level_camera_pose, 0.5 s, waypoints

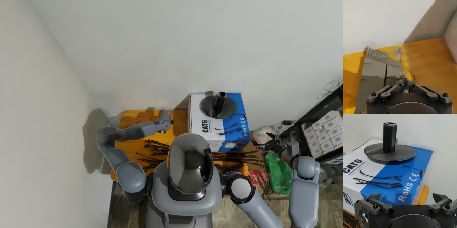R 495 998 422, -32 58 75, 91 -1 40, 103. L -28 1299 690, 13 84 53, 97 0 -24, 8. Camera 1338, -1 87 50, 100 1 0
R624749356468558575591499540103 L493825423513584553597500476008

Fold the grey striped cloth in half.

L493825423513584553597500476020
